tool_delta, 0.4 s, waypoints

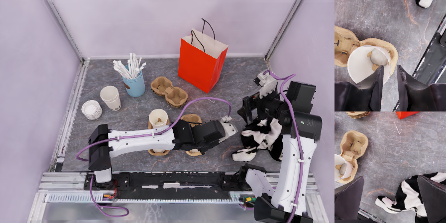R 282 650 387, -40 56 72, 87 -1 49, 85. L 139 782 295, 54 78 33, 41 11 -91, 20. Camera 953, -3 87 49, 100 3 0

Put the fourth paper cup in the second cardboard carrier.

R500500500500500500501 L413359439521493465501
